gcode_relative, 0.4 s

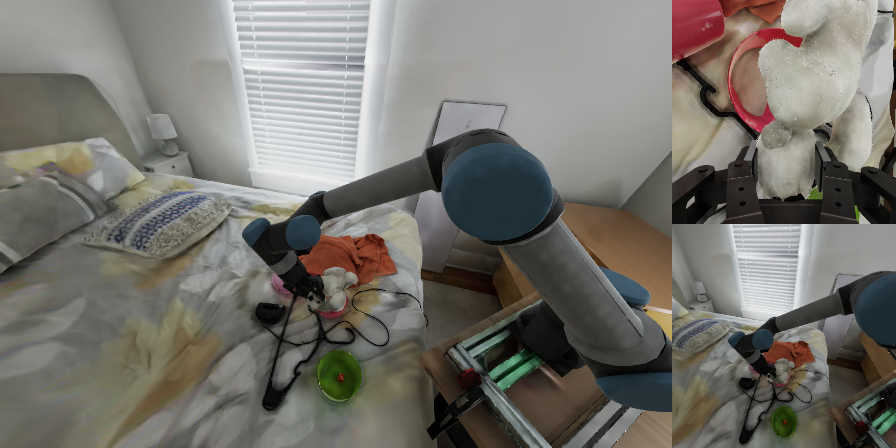R 378 517 103, -22 -45 -87, -58 -65 49, 39. Camera -61 661 696, 75 -35 -57, -41 -91 3

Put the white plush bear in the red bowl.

G91 G1 X0.2 Y0.1 Z-22.8 A0.0 B0.0 C0.0 S0.0
